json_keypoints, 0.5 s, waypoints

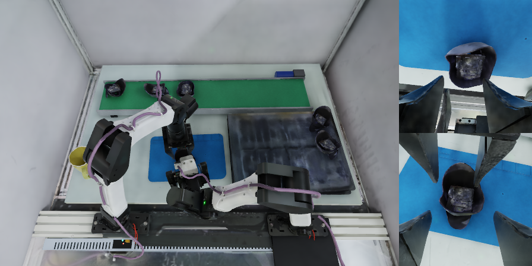R 183 76 72, 93 23 -28, 26 -96 7, 84. L 243 102 79, -1 0 -100, 19 -98 0, 52. Camera -173 9 950, 50 2 -86, 1 -100 -2
{"right": {"points": [71.5, 48.9, 106.2, 169.8, 126.4, 68.6, 196.6, 26.6, 75.7]}, "left": {"points": [243.6, 102.6, 199.5, 249.5, 66.8, 79.5, 235.6, 137.4, 79.4]}}

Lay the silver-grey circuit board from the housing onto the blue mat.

{"right": {"points": [74.5, 56.5, 108.0, 177.8, 130.3, 76.1, 199.1, 28.0, 79.7]}, "left": {"points": [244.2, 99.8, 198.8, 250.9, 62.6, 79.5, 239.4, 132.8, 78.2]}}
